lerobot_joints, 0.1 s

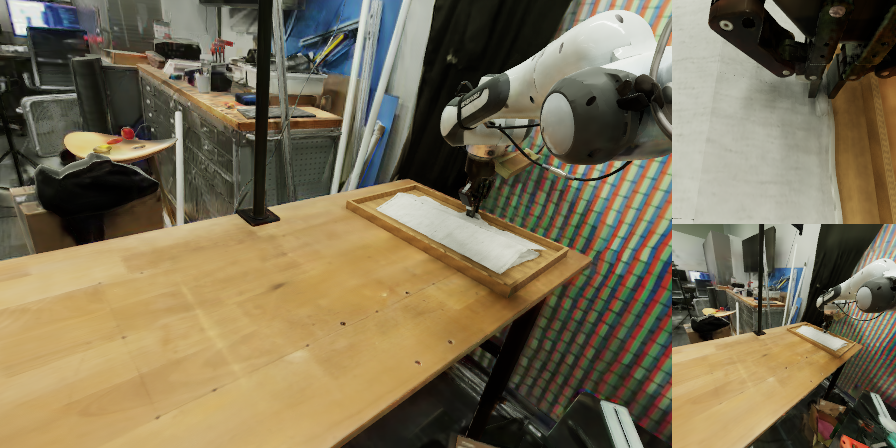R joints -26 60 -20 -57 12 122 -43, 625 -513 39, 0 -16 -99, 4 -99 16, 9. Camera 144 380 419, 68 -59 -44, -61 -78 11
{"j1.pos": -26.2, "j2.pos": 60.1, "j3.pos": -19.9, "j4.pos": -57.4, "j5.pos": 11.6, "j6.pos": 121.6, "j7.pos": -43.3, "grip.pos": 11}

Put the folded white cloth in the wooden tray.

{"j1.pos": -26.3, "j2.pos": 60.5, "j3.pos": -19.8, "j4.pos": -56.8, "j5.pos": 11.7, "j6.pos": 121.3, "j7.pos": -43.3, "grip.pos": 0}
